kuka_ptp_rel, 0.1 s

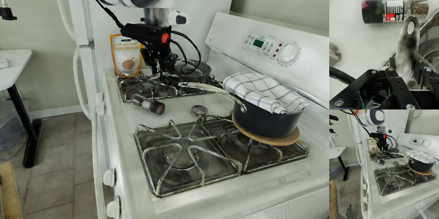R joints 18 12 -6 -111 2 127 -7, 606 134 101, 6 2 -100, -31 95 0, 30. Camera 229 -367 366, 54 65 -54, 79 -61 5

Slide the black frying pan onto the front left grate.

PTP_REL {A1 0.83, A2 -0.99, A3 0.29, A4 -1.38, A5 -0.42, A6 0.44, A7 3.20}
GRIP(0.2)
